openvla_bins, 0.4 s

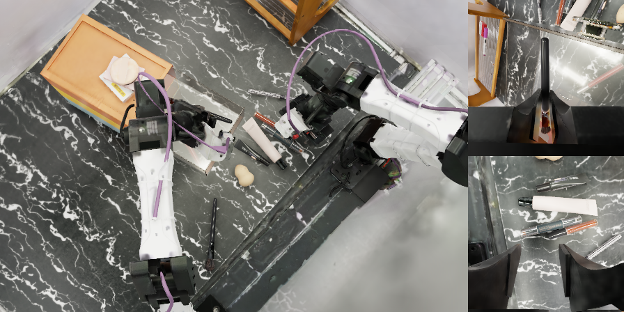R 148 -58 1213, -52 54 66, -65 -75 10, 56. L -71 -92 1113, 60 -16 79, -24 90 37, 10. Camera 1264, 0 -20 -98

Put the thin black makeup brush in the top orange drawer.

128 128 128 128 128 128 159 128 130 136 132 117 131 0
